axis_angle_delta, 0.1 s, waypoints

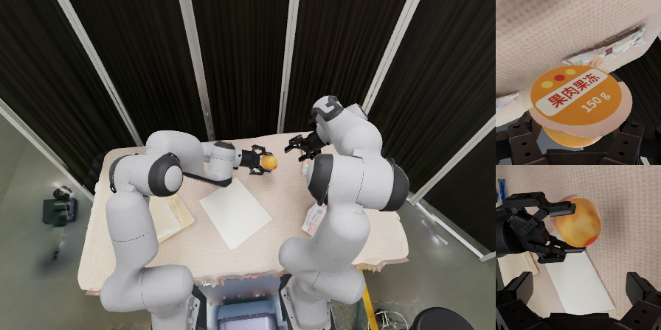R 499 -278 218, 0 69 -72, -11 -72 -69, 85. L 533 -184 130, 2 -90 -43, 89 -18 41, 62. Camera -193 -41 1203, 56 -3 -83, -10 -99 -3

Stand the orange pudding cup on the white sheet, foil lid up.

right position: -4.4 -2.7 -2.1; rotation: -0.78 0.50 -0.39 10.3; gripper: 8.5
left position: 0.3 0.3 1.8; rotation: -0.03 -0.91 -0.41 25.4; gripper: 2.2
